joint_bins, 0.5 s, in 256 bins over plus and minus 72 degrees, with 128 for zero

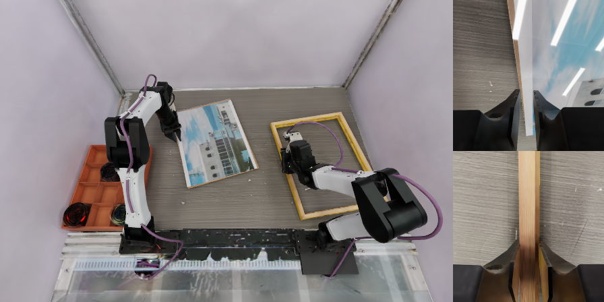R joints 20 83 26 12 8 7, 305 -212 20, 70 11 -70, 17 -99 0, 19. L joints -5 130 107 -63 5 -19, 419 245 48, 6 -10 -99, 25 -96 12, 16. Camera -115 14 859, 50 2 -87, 0 -100 -2

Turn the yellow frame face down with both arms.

128 128 128 128 128 128 5 128 128 128 128 128 128 43
